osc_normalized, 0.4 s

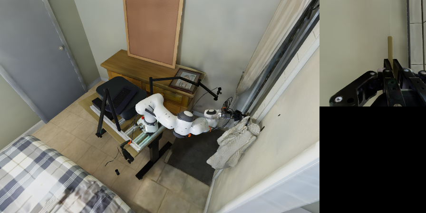R 638 522 260, 90 26 35, 28 -96 -1, 10. Camera 652 -603 1281, -46 51 -73, 74 67 0

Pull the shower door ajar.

[-0.175, 0.007, 0.000, -0.007, -0.002, -0.030, 1.00]
